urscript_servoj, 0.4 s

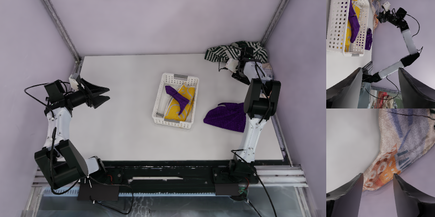R joints -9 126 101 -35 15 -68, 509 -464 80, 44 -33 -84, 70 -47 55, 39. L joints 25 71 51 -21 70 -45, 298 260 256, 63 -75 -21, 8 -21 97, 50. Camera -182 -7 953, 50 2 -87, 0 -100 -3
servoj([-0.1644, 2.2049, 1.7561, -0.6087, 0.2597, -1.1897]) # right
rq_move(137) # right
servoj([0.4316, 1.2386, 0.8815, -0.3726, 1.2226, -0.7939]) # left
rq_move(105) # left

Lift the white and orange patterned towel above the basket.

servoj([-0.2064, 2.2649, 1.8391, -0.5834, 0.1776, -1.3002]) # right
rq_move(104) # left
